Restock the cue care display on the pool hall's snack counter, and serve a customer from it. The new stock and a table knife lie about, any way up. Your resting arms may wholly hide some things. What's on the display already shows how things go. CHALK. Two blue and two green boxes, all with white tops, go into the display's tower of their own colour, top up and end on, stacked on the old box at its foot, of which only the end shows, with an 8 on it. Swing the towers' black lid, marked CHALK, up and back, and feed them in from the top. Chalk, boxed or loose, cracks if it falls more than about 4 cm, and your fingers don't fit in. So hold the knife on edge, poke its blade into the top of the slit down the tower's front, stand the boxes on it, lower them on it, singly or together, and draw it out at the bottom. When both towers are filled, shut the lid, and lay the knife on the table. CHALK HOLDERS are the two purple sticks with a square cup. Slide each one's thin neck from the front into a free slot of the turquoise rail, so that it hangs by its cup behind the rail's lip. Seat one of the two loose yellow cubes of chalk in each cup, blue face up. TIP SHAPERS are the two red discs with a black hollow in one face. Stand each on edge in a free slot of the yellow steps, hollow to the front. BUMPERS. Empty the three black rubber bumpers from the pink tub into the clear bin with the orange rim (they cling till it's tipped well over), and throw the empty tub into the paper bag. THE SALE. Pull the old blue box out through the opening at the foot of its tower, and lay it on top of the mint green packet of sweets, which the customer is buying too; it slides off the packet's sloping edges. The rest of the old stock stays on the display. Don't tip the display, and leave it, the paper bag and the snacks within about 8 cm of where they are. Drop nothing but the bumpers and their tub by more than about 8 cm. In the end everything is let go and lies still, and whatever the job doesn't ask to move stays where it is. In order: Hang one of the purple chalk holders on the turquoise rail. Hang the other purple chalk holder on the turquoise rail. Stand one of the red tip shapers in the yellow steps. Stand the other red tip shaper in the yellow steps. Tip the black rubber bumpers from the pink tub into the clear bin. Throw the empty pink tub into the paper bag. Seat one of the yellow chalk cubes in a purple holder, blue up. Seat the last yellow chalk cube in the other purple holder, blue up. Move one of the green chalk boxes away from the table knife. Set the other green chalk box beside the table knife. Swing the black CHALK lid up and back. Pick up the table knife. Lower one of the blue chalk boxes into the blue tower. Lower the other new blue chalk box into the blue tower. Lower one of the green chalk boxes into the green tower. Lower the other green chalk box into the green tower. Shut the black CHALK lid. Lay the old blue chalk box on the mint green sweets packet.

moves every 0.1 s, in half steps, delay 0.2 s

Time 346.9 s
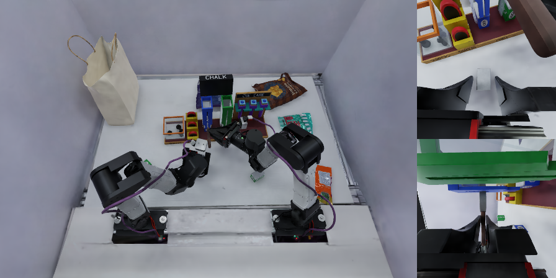C561 R503708379423501564500600498012 L491734359521549585597500476055

L500500500499500501474
L500500500500498500488
L500500500499498501488
L500500500500498500488
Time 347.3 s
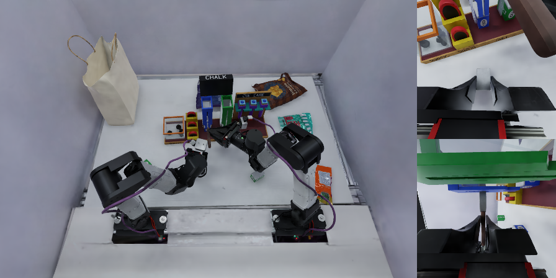C561 R503708379423501564500600498012 L492734359521549584597500476031

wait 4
L503488503
L505478506
L501460507504496502490
L497444508507494502490
L487418506512494505490
L479400503517492507490
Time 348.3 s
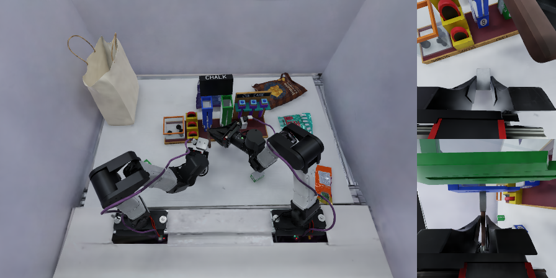C561 R503708379423501564500600498012 L491732359519551584597503476031

L466402495515494514490
L460412485512496519490
L466408492512494519490
L474398501513492518490
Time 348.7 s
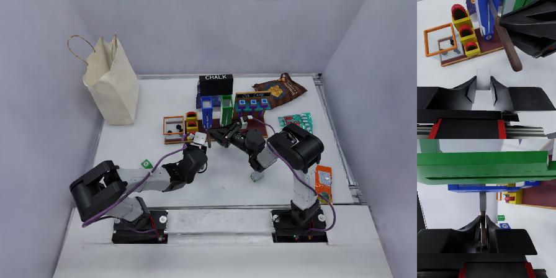C561 R503708379423501564500600498012 L489718359516546587598505480031

L490376519516486509490
L500360533520484501490
L509360546520480496490
L514366552519480491490
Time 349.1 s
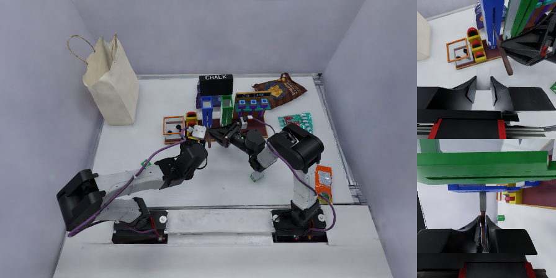C561 R503708379423501564500600498012 L488702361510541590598509485031

L523386565513478491490
L528408580506478492490
L526432584500480492490
L525446582498482491490
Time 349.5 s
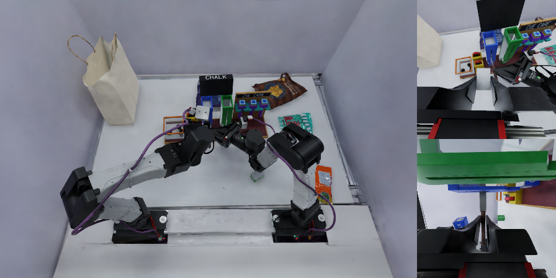C561 R503708379423501564500600498012 L493684369507534594600504492031

L522458566496488490490
L524466569494492490490
L527472572488494489490
L525480564486498491490
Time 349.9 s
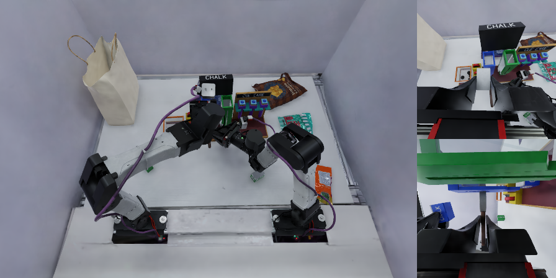C561 R503708379423501564500600498012 L498675383498535594600501502031

L523482565486500491490
L519484563486500491490
L517484555489502491490
L511500552491500492490
